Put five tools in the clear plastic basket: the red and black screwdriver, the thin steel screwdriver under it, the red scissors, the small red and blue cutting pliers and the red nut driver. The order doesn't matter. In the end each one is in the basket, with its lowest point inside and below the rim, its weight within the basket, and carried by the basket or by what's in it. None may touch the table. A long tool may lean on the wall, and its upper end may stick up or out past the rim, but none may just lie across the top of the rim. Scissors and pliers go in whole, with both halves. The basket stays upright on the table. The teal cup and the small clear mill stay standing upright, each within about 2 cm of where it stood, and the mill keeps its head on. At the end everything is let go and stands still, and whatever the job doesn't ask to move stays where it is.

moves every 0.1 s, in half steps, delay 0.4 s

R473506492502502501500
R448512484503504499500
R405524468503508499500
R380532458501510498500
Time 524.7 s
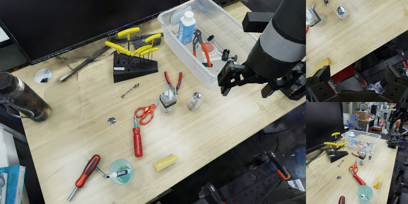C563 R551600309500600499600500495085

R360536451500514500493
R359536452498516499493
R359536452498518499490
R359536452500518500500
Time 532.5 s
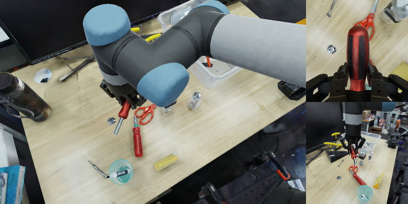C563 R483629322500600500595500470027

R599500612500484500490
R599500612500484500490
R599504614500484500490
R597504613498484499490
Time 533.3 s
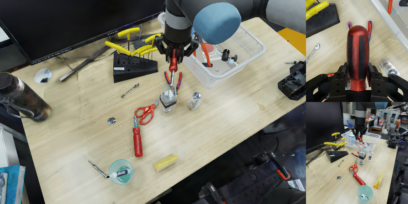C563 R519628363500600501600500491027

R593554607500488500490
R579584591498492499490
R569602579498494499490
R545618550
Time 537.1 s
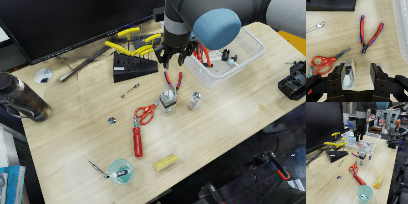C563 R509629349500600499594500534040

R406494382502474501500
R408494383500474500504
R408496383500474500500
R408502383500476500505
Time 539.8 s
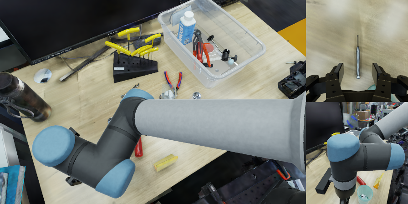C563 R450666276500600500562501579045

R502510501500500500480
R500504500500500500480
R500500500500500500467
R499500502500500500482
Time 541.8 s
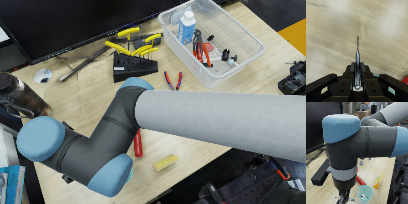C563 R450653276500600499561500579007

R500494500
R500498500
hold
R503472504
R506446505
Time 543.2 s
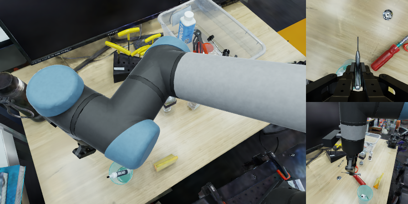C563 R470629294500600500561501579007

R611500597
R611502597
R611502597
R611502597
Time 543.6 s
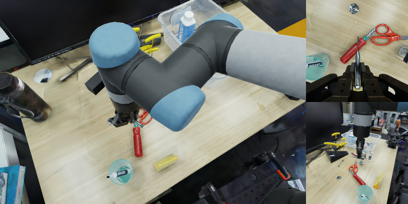C563 R488628310500600500561500579007

R611502597
R614504596
R611504597
R611504597
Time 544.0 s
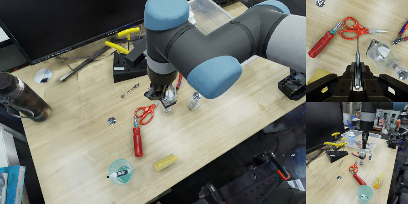C563 R511628330500600500561500579007

R611502597
R611506597
R611508597
R608520598
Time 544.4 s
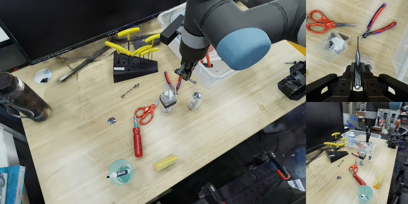C563 R531628348500600500561500579007

R608528598
R604552594
R599568589
R579600571
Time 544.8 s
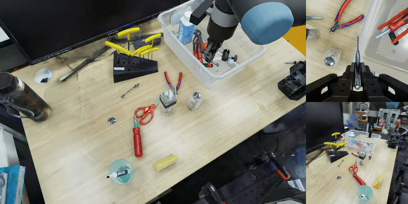C563 R552629366500600500561500579007

R562620556
R533630529
R517626515
R504608502
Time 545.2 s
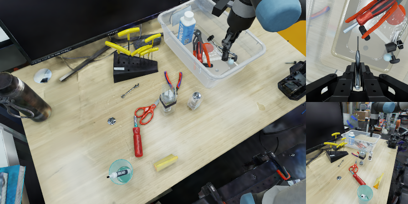C563 R568642381500600500561500579007

R503594499
R500566496
R500550496
R500526496498500499515
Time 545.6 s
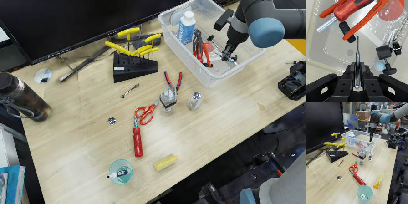C563 R572661384500600500561500579007

R500518496498500499515
R500510496500500500515
R499510497500500500505
R499508497
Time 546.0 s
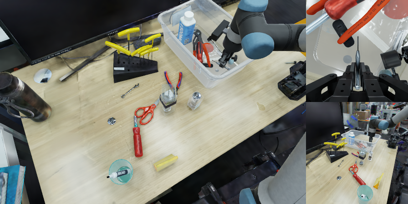C563 R572669384500600500561500579007

R499508497
R501506498
hold
hold
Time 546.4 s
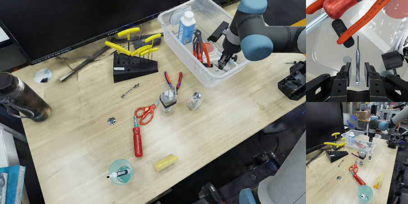C563 R572670384500600500561500579022

hold
R500476500
R500450500
R498402499
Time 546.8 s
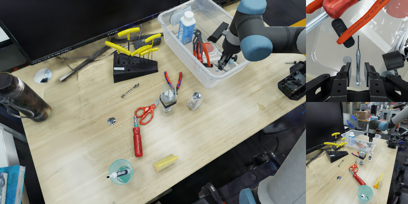C563 R572670384500600500561500579022

R498372499
R482354487502502501500
R466358473502504501500
R438376448502510501500
R423394434502514501500
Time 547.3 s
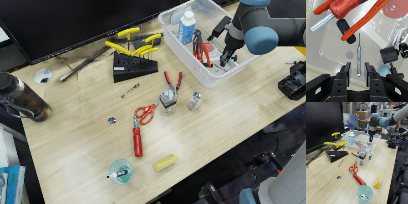C563 R572657383500600499561501579022

R406424418502520501506
R401444411500522500506
R395466403500524500508
R394476401500524500500
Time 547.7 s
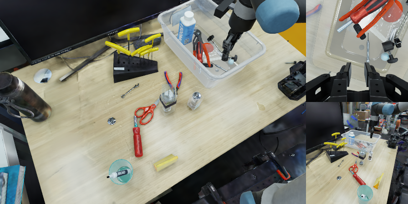C563 R562635375500600499566501576022

R394488398503526499506
R393492400503528499500
R393494400502530501508
R394494401500530500505
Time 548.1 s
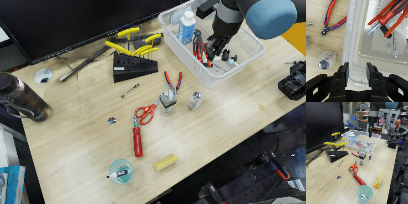C563 R544628358500600499576501565030

R394496398500530500508
R393496400500528500500
R394502401502528501506
R394506403502528501500
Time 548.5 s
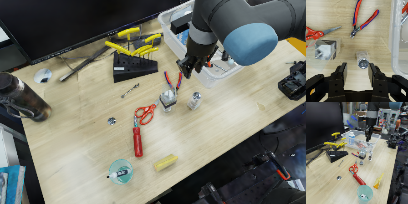C563 R524627340500600500587500550038

R395522403500526500506
R396534406500524500500
R407562416500522500506
R416582425502520501500
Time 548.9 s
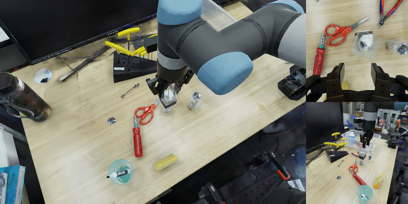C563 R504628321500600500594500533045

R444606451500516500500
R463616467500512500500
R486598487500506500500
R495574493
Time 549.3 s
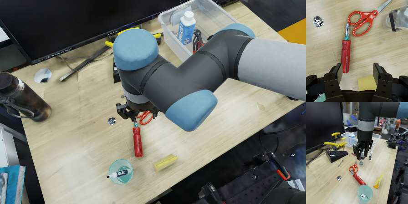C563 R486641304500600500598500518051

R500536500
R500516500
hold
hold
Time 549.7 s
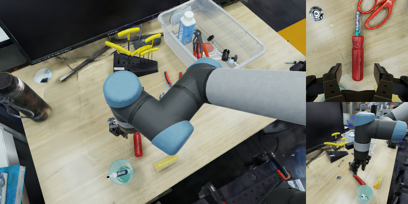C563 R483657302500600500599500514051

R501518498
R501536498
R501550498
R500550500
R501544498
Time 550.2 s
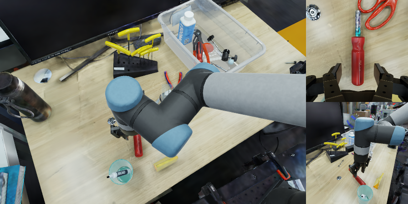C563 R483659301500600500599500514051

R501538498
R501526498
R501520498
R500510500500500500479
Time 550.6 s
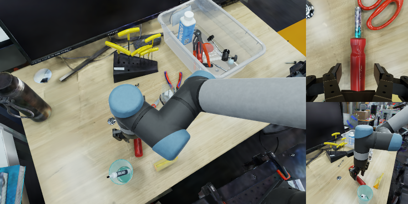C563 R483668301500600500599500514051

R500506500500500500479
R500502500500500500473
R497500501500500500488
R499496502500500500470
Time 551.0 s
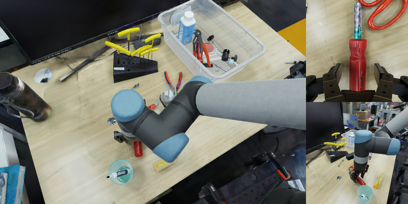C563 R483672301500600500599500514050

R500490500500500500474
R497474501500500500474
R500460500500500500474
R497426501
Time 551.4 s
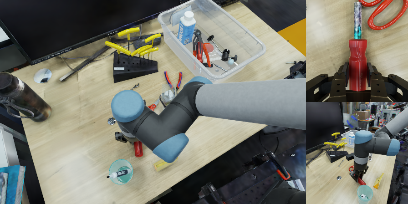C563 R483672301500600500599500514026

R496400503
R496398505
R496418503
R496454503
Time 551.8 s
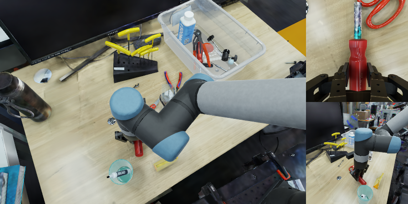C563 R483667301501600499599499514026

R496476503
R496490503
R496490503
R499494502
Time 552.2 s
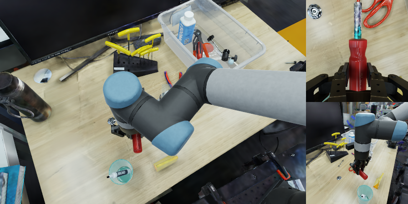C563 R483652301501600499599499514026

hold
hold
hold
hold
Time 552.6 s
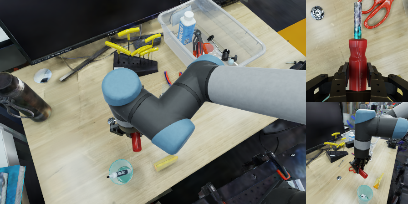C563 R483651301500600500599500514026

R501474503
R505448504
R525414527
R542398547
R568406577
R579428591500498500490
R592456604
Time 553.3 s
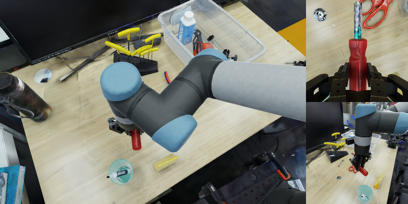C563 R484643302500600500599500514026

R593468607500496500490
R597484608
R597492608
R597498608500498500490
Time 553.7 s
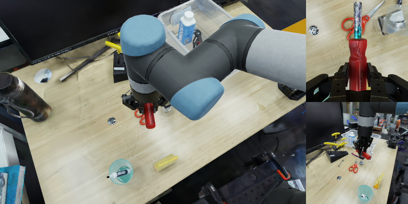C563 R500628320500600500599500515026

R597500608
R597504608500496500490
R597504608
R598506611500496500490
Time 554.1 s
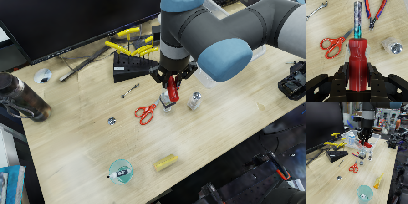C563 R515626338500600500599500516026

R596508610
R596518610498496499490
R595526607
R592546604
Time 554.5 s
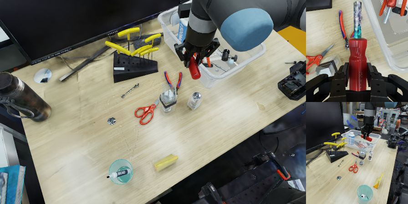C563 R536626360500600501598500518026

R589562600
R575590585499498502490
R562610570
R537622542
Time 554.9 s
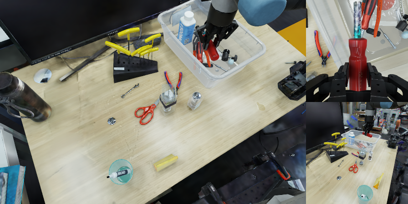C563 R553631380500600500598500520026

R522622524
R508604506
R504590500
R501564498
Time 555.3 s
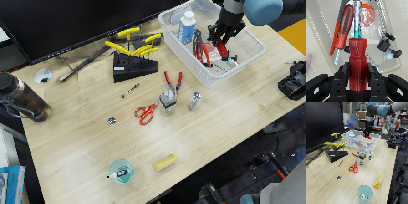C563 R563647391499600501598501521026

R500550496
R500528496498500499514
R500520496498500499512
R500512496498500499512
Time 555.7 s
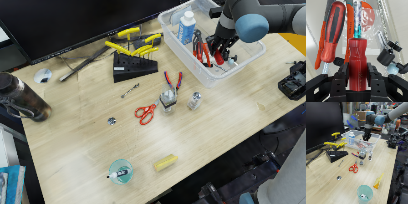C563 R564662392499600501598501521026

R500512496498500499506
R500510496
R499510497
R499506497
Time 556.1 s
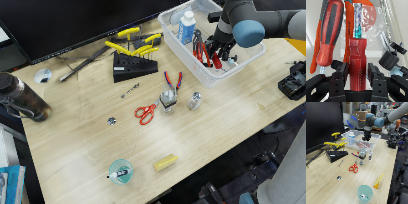C563 R564665392500600501598500521039

R499504497
hold
hold
hold
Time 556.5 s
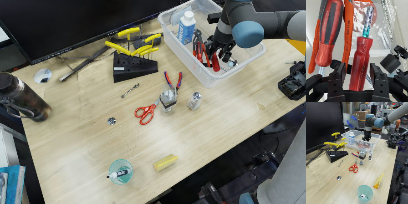C563 R564666392500600500598500521038

R500474500
R500448500
R496400500
R492370498
R471354491
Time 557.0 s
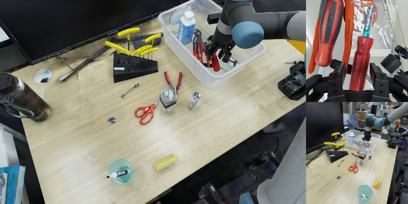C563 R564665392500600500598500521038

R454358480502498501500
R420384464502494501500
R398404454502494501500
R376444443502492501500
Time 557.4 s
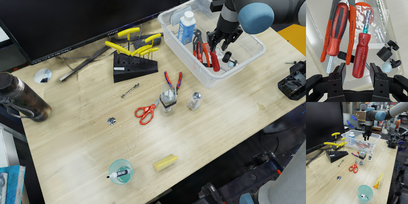C563 R560643390500600499598500521038

R371464441502494501500
R369500440502492501500
R371518441502492501500
R387558448500492500500
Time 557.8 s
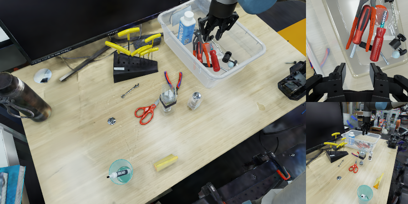C563 R545629383500600499597500524038

R404586454500494500500
R440614472
R464622483500496500500
R489602495
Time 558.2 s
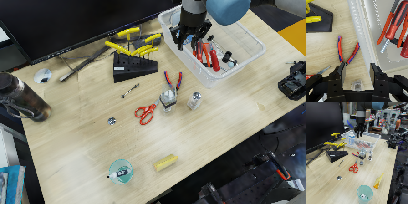C563 R519635371500600500596500529038

R495578496
R501538498
R500516500
hold
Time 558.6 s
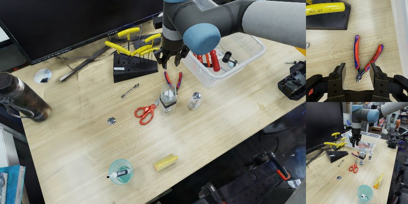C563 R513654368500600500595500531038

hold
R500520500
R499540497500498500500
R499554497
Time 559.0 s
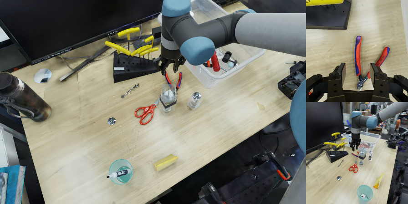C563 R513659368500600500595500531038

R501554498
R500546500
R500540500
R500528500
R503522499
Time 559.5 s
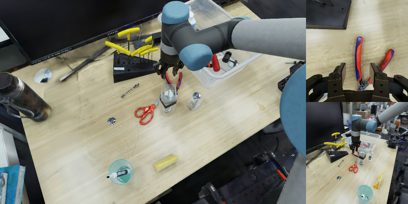C563 R513667368500600500595500532038

R503510499500500500487
R501506498500500500487
R500502500500500500479
R502502501500500500491
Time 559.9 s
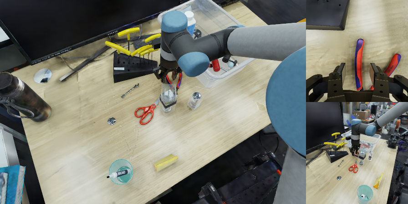C563 R513672368500600500595500532038

R502500501500500500485
R501500503500500500493
R499498502500500500484
R499496502500500500488
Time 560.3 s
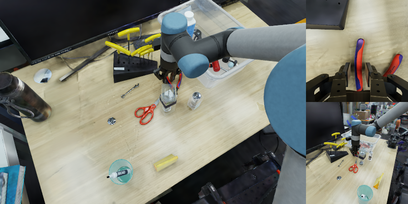C563 R513673367500600500595500532017

R500478500500500500488
R500460500500500500488
R499422502
R498396504
